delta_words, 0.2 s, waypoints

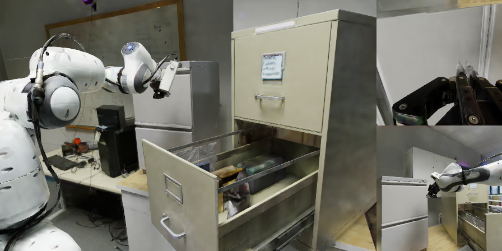R -110 110 1119, 26 57 78, -35 81 -47, 0. Camera 642, -1 24 97, 100 5 0

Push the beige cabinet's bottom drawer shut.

R left 15 down 5 near 60 tipnear 3 cw 9 tipleft 4 open 1
